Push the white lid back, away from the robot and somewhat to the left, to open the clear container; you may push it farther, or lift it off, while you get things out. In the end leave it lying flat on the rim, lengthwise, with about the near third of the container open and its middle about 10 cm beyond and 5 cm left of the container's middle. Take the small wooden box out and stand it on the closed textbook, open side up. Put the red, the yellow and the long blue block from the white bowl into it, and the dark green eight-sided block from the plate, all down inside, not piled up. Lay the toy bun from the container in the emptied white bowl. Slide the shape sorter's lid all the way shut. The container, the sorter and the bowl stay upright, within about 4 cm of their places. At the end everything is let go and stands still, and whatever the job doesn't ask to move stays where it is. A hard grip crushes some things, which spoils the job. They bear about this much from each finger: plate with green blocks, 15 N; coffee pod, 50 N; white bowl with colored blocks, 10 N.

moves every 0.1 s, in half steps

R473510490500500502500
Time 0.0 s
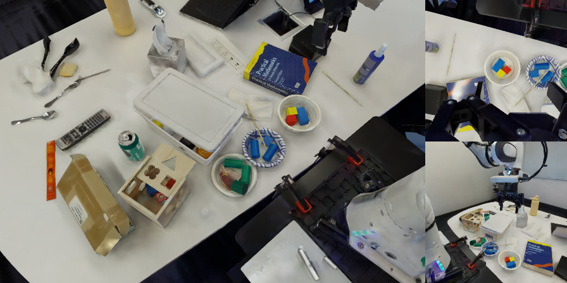C563 R573627381525596491435509424087e603512288

R446522480502498506500
R424532471503500508500
R413538464505500510500
R411540462505502510500
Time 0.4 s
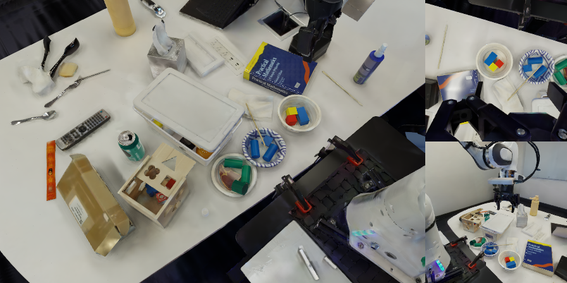C563 R563631377522597492437508423087e601512289

R413540462503502510500
R413540462503502510500
R413540464503502512500
R415540464505502512500
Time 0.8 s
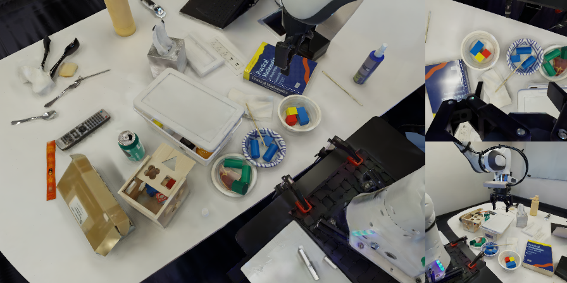C563 R550636372517598494437506422087e599512291

R415540464505502510500
R415540462503502510500
R415538464503502510500
R413538464503502510500
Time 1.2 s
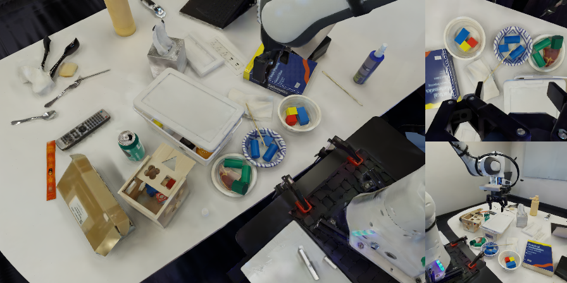C563 R537642367513599496438505422087e595513293

R413540464503502510500
R415540464503502510500
R415540464503504512500
R415538466503504512500
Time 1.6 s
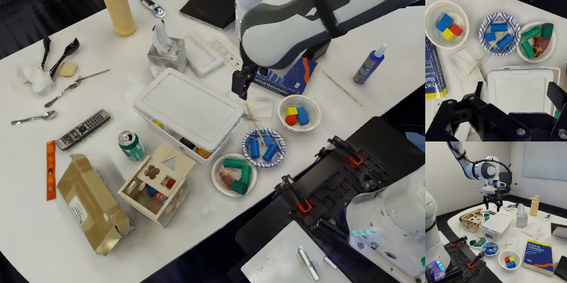C563 R526647363508600498438503421087e590513296

R420536468503504510500
R440528476500502506500
R446522480500502506500
R451518485500504506500
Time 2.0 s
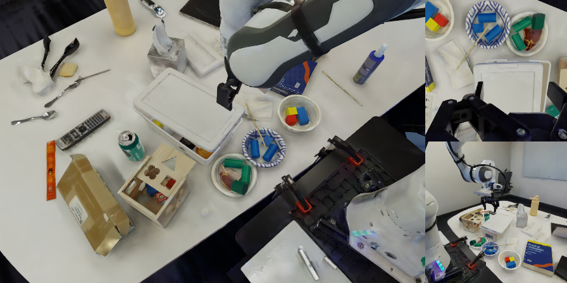C563 R516652358504600499439502421087e586515298

R451516487500504506500
R455514489500504506500
R461512491
R467510492
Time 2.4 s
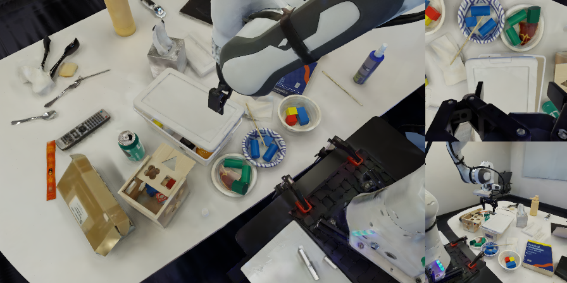C563 R511653357502600500439502421087e583515299

R469510492
R471508492
R471508492500502504500
R471508492
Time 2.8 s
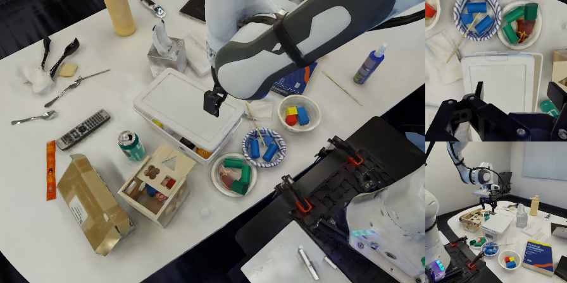C563 R508655355502600500439501421087e581516300

R477506494
R484504495
R488502499
R490500499
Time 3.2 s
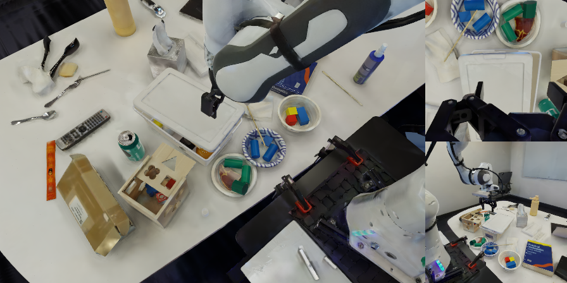C563 R507655355501600501439501421087e580516301

R492500499
R494500498
hold
hold
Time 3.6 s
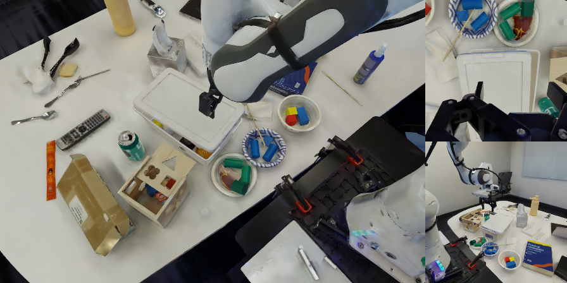C563 R506655355500600500438501422087e580516301

hold
hold
R487524489500500500460
R474548478500500500460
R468566468500500500460
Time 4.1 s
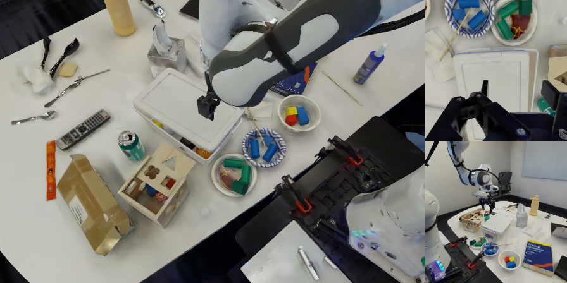C563 R503658353500600500438500422070e578517302

R463580464500500500460
R462584467500500498460
R462578473500500498461
R460578473502498498471
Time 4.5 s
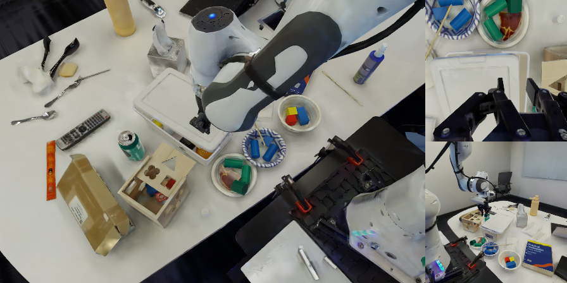C563 R499668347499600499437499423036e570521306

R460576475502498498481
R462572477502498498490
R473554486
R477546492
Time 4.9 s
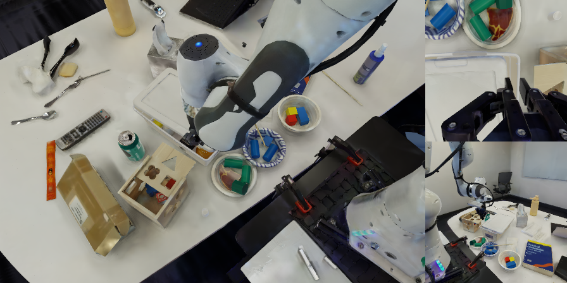C563 R492680341499600498437498423016e561527310

R482538495
R486534497
R488530497
R492528501
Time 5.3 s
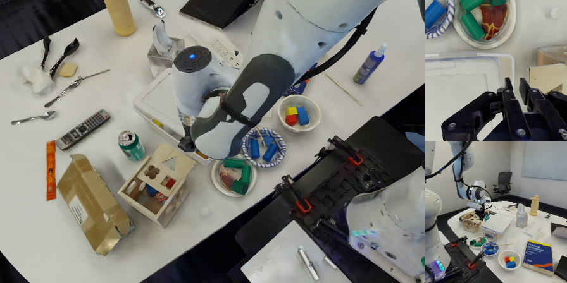C563 R489685339499600498436498423016e557530312

R494522502
R494520504
R496518504
R496518504
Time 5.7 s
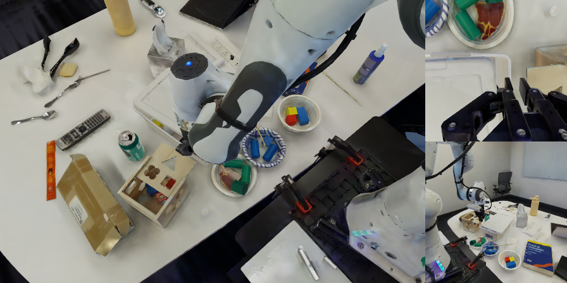C563 R488687338499600498436498423016e554532312

R498516504
R500510506
R503506508
R505502510
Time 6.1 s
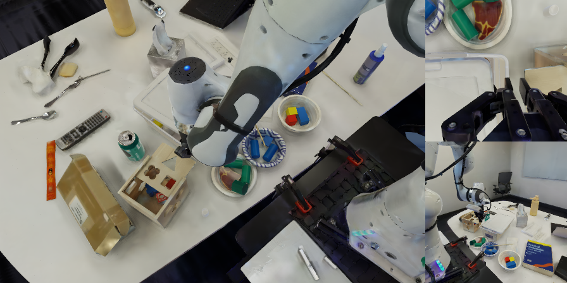C563 R487689337499600498436498423016e553533313

R505500512
R507500512
R505500510
R504500504
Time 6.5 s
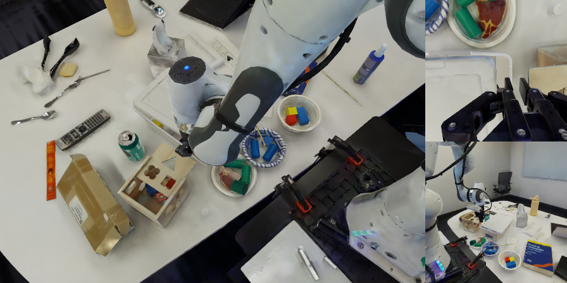C563 R488689339500600500437500422016e553533313

hold
hold
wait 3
R502514500
R502528500
